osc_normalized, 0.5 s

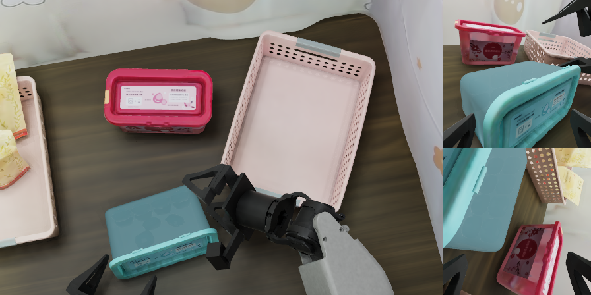R 406 44 113, 44 75 -50, 40 33 85, 89. L 302 179 78, 83 -54 -9, -52 -83 21, 90. Camera 153 44 1257, 28 -4 -96, -13 -99 0

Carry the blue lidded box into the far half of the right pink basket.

[-0.016, 0.027, -0.008, 0.030, -0.036, 0.010, -0.98, 0.009, -0.059, -0.082, 0.002, -0.001, 0.002, -0.99]
